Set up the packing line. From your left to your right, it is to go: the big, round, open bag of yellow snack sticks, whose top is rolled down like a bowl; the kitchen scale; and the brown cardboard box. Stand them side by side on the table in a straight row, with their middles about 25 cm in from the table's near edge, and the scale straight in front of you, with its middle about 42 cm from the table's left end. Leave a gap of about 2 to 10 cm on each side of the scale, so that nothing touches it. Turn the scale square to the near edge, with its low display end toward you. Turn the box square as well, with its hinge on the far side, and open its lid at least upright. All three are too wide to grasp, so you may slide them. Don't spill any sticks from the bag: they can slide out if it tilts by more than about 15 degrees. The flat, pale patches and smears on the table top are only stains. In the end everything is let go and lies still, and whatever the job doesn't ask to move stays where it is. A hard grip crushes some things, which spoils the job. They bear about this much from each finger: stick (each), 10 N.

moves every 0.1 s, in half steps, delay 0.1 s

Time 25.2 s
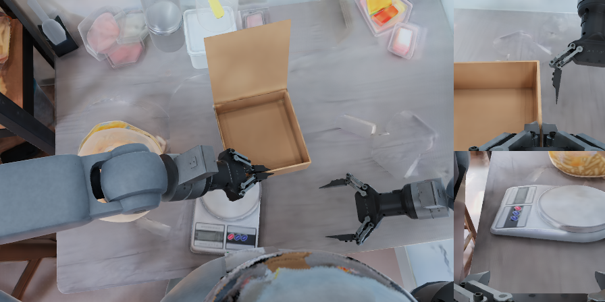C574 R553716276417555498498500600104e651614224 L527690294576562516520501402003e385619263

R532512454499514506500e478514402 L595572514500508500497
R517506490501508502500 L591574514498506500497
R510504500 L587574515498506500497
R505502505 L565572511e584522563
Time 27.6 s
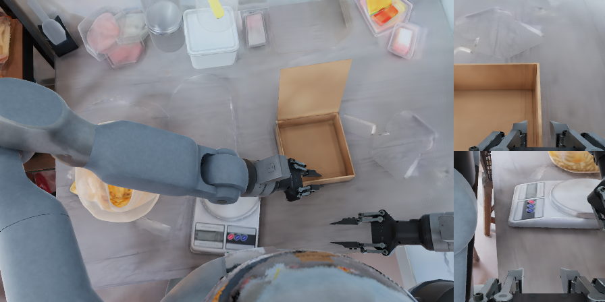C574 R558718267415553504505501600030e647616206 L557725297578562510513500401023e423628298

R478510491499490504476 L458444486500498500500
R462514487500482508491 L422458473500492500500
R453518483500478510500e522522598 L394470460500488500500
R449522480497474512500e518514630 L374480449498484500500
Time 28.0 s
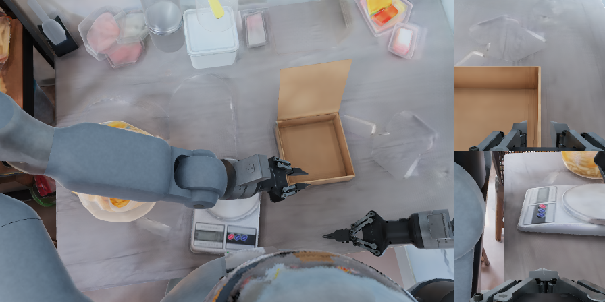C574 R552720265413549496496502600000e649617218 L544715295577562514517501401023e410619290

R447524479497474512500 L375476446498484500500
R449524482499474512500 L375484439499478498500
R453524472498472510500 L377488440499474496500e388496331
R454528462494470509500 L377504432499472494500e398508297
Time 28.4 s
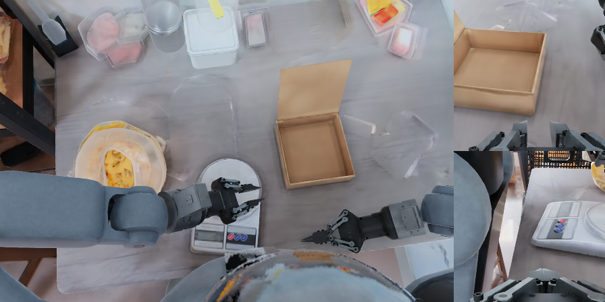C574 R541724262411541481479500598000e648615257 L517712286574562526531502405023e388614264

R450524468494476509500e450550597 L379510436500468492500
R461520481498484508500e469542552 L380518434500466490500
R470514489499492506500 L380520441502466490500
R478512491 L405540459502474490500
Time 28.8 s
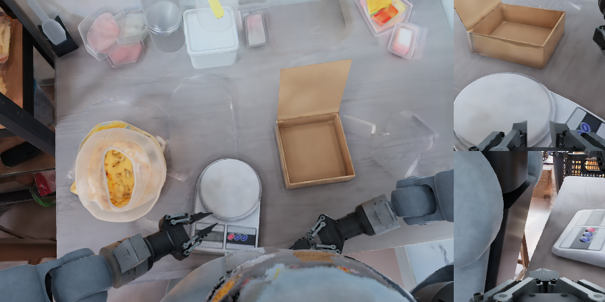C574 R533729257413536467465501594000e638621281 L493714273571557542550502413023e374617216

R475510494 L413558475505482489500e539512380
R475512492 L436576485504498491500
R475510492 L456578496504508493500
R479510493 L475564510503514497500
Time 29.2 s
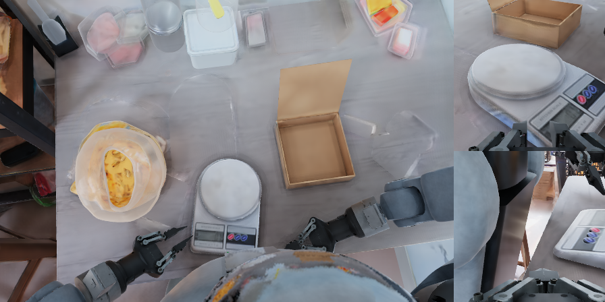C574 R529731256413535466464501593000e635624285 L480724268572548549556500417023e379622189

R481508495 L487550520501516502500e518572469
R488504497 L499522522502508500500
R494500499 L496506516
hold
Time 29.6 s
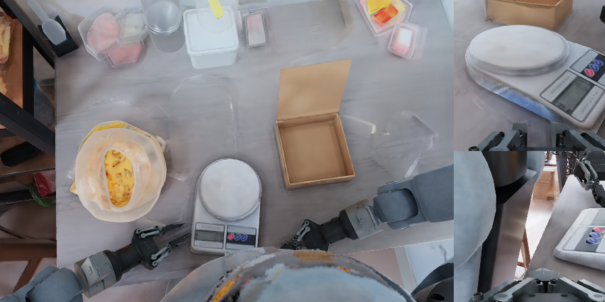C574 R526733255413535466464501593000e633626287 L478733271576548544549501413023e379631190

hold
hold
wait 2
R496500499 L507498498500500500476
R494500501 L514498495500500500476
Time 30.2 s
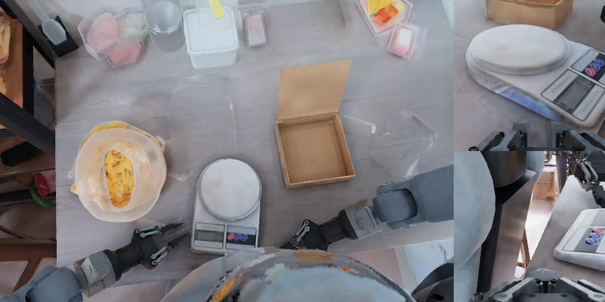C574 R526733255413535466464501593000e633627287 L478733271576548544549500413019e379632190

R492500500 L519498496500500500485
R492498500 L521498499
R492498500e488496516 L526498496
R492498500e486496517 L531498491
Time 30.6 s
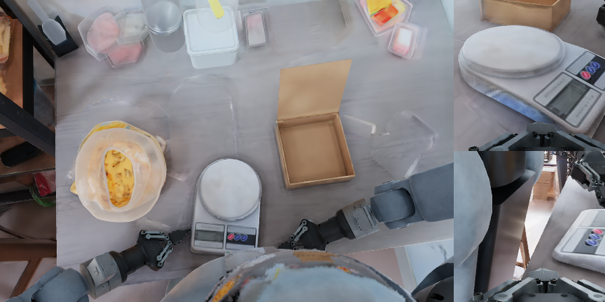C574 R524733255413535466464501593000e632627288 L481733270576548543550500413000e381634188

R494498499 L534496488
R494498499 L534496488
R492498508498506500500 L511494486
R490498516500512500500 L487492485
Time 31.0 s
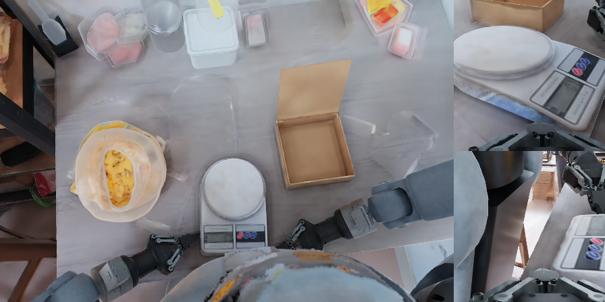C574 R523733255413535466464501593000e631627290 L486733268576548544550500413000e382637186

R487498528500530500500 L485496476503512497500
R486498540500548500500 L494500466504522491500
R489498545499550498500e519510472 L494504466504522491500
R490498543499546496500e507506489 L494506466506522491500
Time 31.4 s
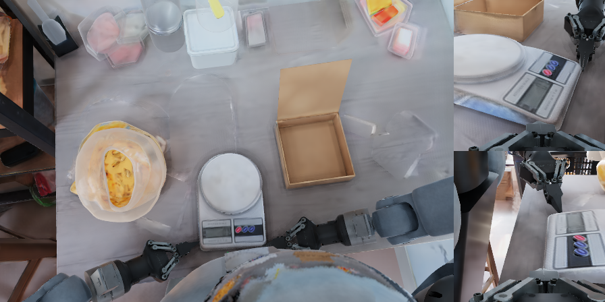C574 R521733262407536488488501599000e634629285 L485731262583543537541500409000e381634188

R494498525499526498500 L496504481503514495500e506510493
R499498504498508500500 L495506497
L497500503
hold
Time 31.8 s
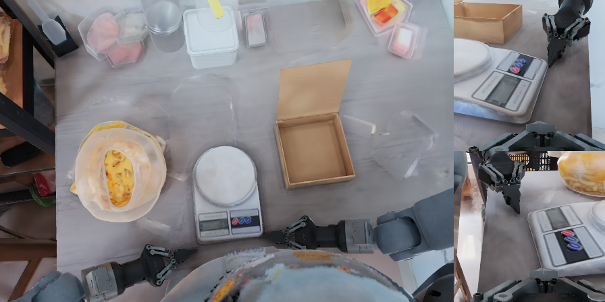C574 R519733266407537502503501600000e635630284 L485732258587540531533500406000e381636187

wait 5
R492500498500506498500 L518502500
R487500495501512496500 L539504501502500499500
R485498492499514496500e482510523 L541500508503494497500
R487498493499514496500e474510533 L527498515501488496500
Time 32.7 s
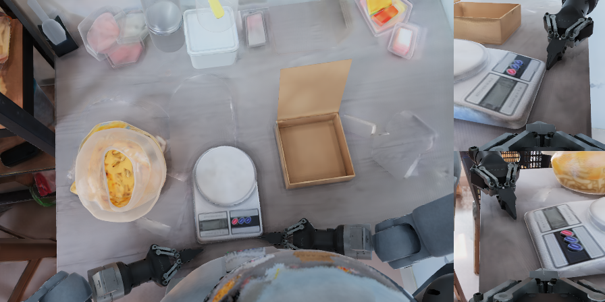C574 R518733266408539509510501600000e635631284 L489733259586539532534501406000e383639185

R491498504499512496500 L514498520500486502500
R495498513499512494500 L507498522497486505500
R499500529499516494500e485494521 L505496530497484505500
R502500544499520494500e479492526 L505496538499482506500
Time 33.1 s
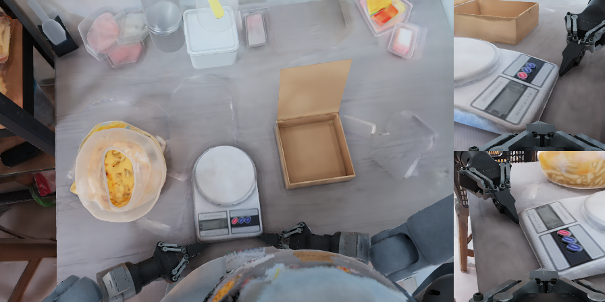C574 R517733267411543517520501598000e632631287 L491733263582542540543500410000e386642181

R503500548499520494500 L505496547499478506500
R504498550498522491500 L504496550497476505500e530532468
R504498552499524494500e488496516 L504496550497476505500e535538467
R504498552499524494500e480502524 L502496552499476504500
